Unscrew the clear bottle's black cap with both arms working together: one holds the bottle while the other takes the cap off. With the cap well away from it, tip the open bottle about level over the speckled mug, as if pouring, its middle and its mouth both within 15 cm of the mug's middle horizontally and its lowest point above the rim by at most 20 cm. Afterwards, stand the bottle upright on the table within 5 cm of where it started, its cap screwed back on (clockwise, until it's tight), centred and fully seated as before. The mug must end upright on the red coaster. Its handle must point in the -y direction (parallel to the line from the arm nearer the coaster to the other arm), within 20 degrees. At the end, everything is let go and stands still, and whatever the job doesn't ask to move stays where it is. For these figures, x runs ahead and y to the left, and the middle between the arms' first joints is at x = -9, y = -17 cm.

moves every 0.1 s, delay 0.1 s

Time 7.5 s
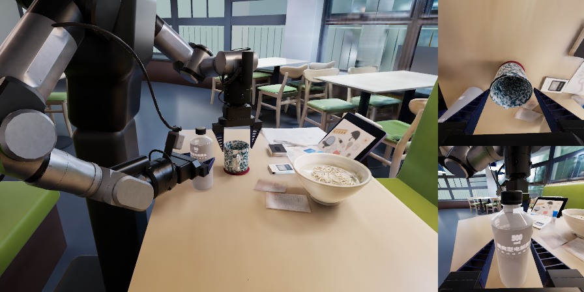C523 R492588448555500583583500445069e421536354 L517593472499600500596501528102e482528529

R500500500500500500460 L497456492500510499500e521468506
R500500500500500500460 L490451487500520498500
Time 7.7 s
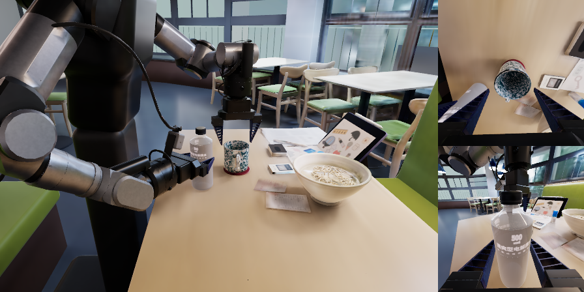C523 R492588448555500583583500445067e421536354 L517586472498600500597502525103e485524530

R500500500500500500460 L482458479499528498500
L480466477500531498500
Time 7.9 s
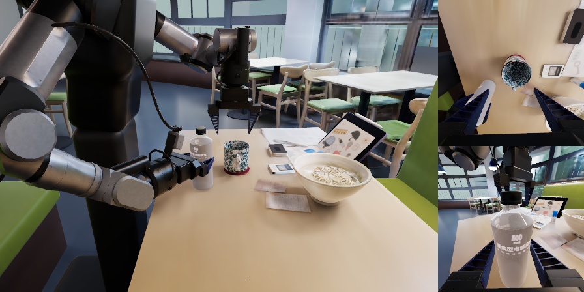C523 R492588448555500583583500445067e421536354 L513577468499600500600501508103e489519529

L477472475500532499500e518472485
L477473475500533499500e518469485
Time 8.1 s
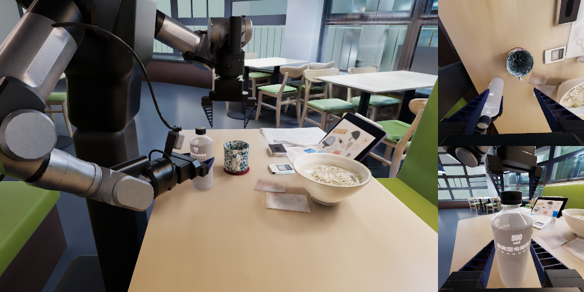C523 R492588448555500583583500445067e421536354 L508570463499600500599501485103e492515526

L479474477500533499500
L477475475500533499500
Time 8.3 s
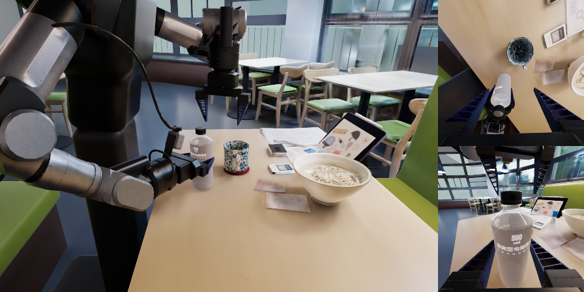C523 R492588448555500583583500445067e421536354 L503565458499600500592501461103e496510523

L475485473500531499500
L471494470500530499500e509478471
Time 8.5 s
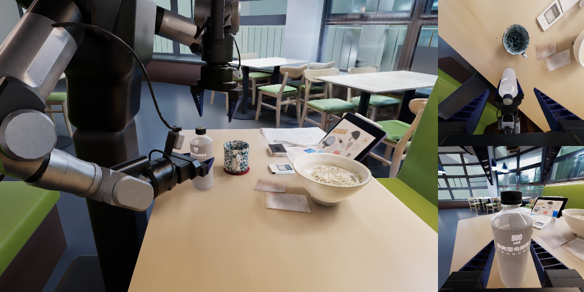C523 R492588448555500583583500445067e421536354 L497560451500600500577500436103e498506516

L477511478500516500500e506484481
L488523486501504499500
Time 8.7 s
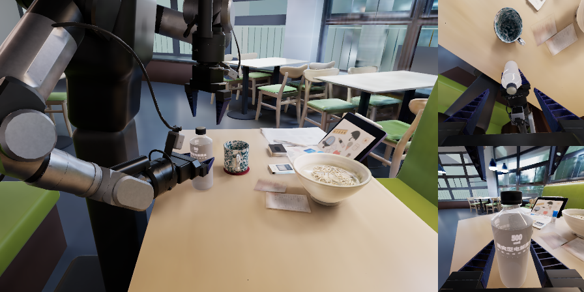C523 R492588448555500583583500445067e421536354 L492561446499600499568500427103e499504512

L492521493
L493513495
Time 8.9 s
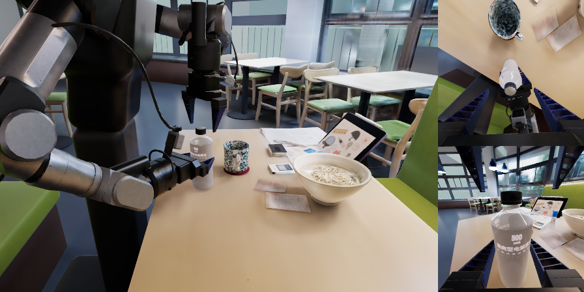C523 R492588448555500583583500445067e421536354 L490566444500600500567500425103e499504509

L497506498e503489501
L499502499e503487502
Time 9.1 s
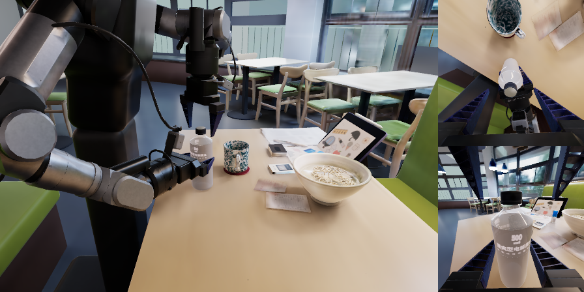C523 R492588448555500583583500445067e421536354 L488568443499600500567501425103e499503509

L503499501
hold
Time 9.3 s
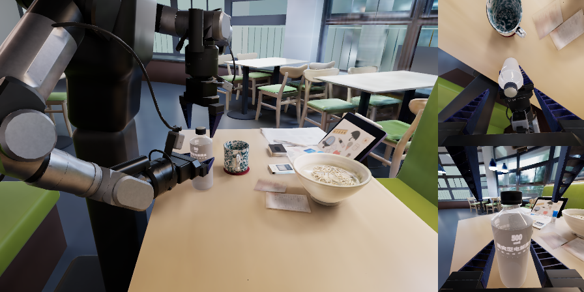C523 R492588448555500583583500445067e421536354 L489568443500600500567501425103e500502509

hold
L500499501499500500460
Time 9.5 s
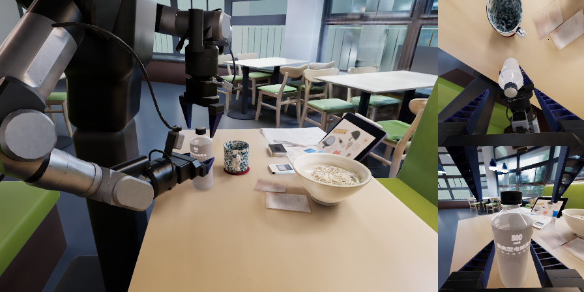C523 R492588448555500583583500445067e421536354 L489568443500600500567501425103e500502509

L500499502499500500460
L500500502500500500460e502491502
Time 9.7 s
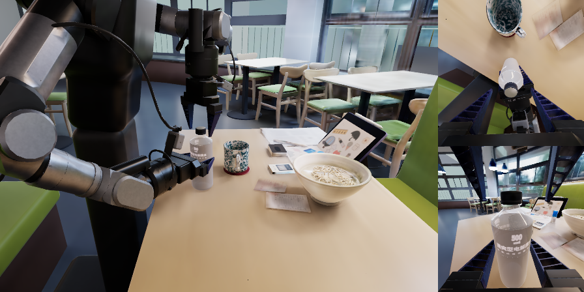C523 R492588448555500583583500445067e421536354 L489568443500600500567500425079e500501509

L499500501500500500460e502491501
L501499501500500499460
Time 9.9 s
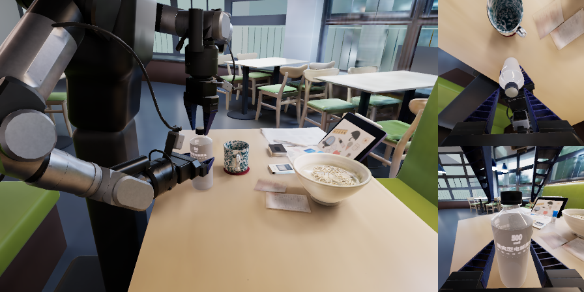C523 R492588448555500583583500445067e421536354 L489568444500600500567500425049e500500510

L500500500500500500460
L500500500500488500471
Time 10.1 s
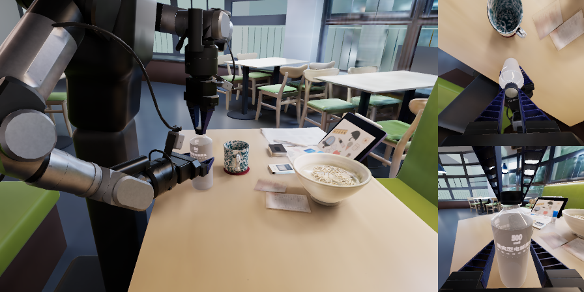C523 R492588448555500583583500445067e421536354 L489568444500600500567500426030e500500510

L500500500500476500471
L500500500500465500471
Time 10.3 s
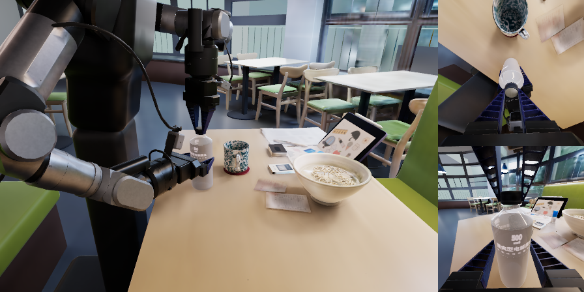C523 R492588448555500583583500445067e421536354 L489568444500600500576500435030e500500510

L500500501500457500490e501497503
L500499501500455500490e501495502
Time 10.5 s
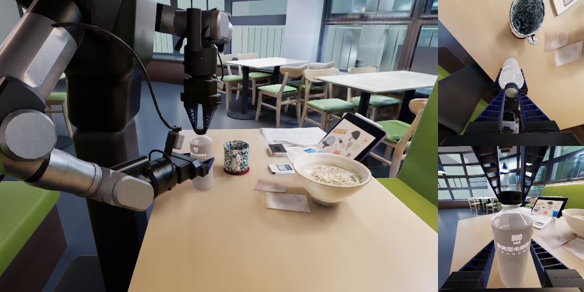C523 R492588448555500583583500445067e421536354 L489568443500600500595500469030e500500510

L500499501500455500490
L500499500500457500490
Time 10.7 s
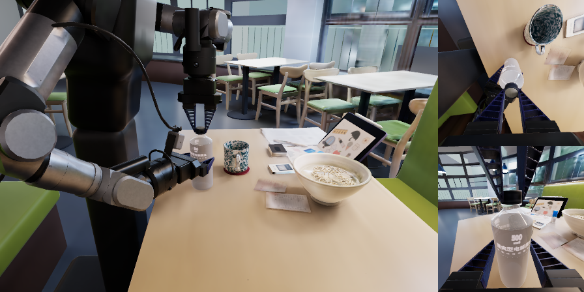C523 R492588448555500583583500445067e421536354 L489568444500600500600500504030e500500510

L499498501500458500490
L499497501500466500490
